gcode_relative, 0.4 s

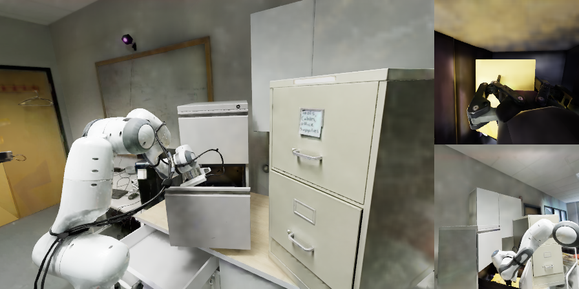R 578 22 173, -4 -46 -89, -43 81 -40, 83. Camera -185 -549 738, 81 53 -24, 54 -84 -5

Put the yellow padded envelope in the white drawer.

G91 G1 X3.9 Y-9.1 Z30.0 A-8.0 B-4.1 C0.2 S83.4
